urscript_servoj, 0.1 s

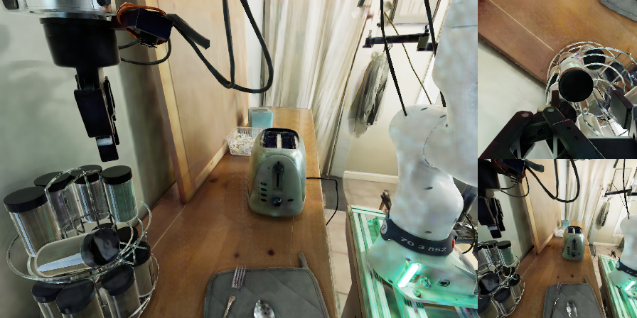R joints 25 7 2 -97 -1 104 -15, 539 270 285, 2 0 -100, -67 74 -2, 56. Camera 247 516 416, 29 -85 -43, -95 -32 -2
servoj([0.4397, 0.1232, 0.0285, -1.6846, -0.0112, 1.8175, -0.2531])
rq_move(93)

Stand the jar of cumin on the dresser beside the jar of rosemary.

servoj([0.4358, 0.1294, 0.0249, -1.7486, -0.0109, 1.8931, -0.2618])
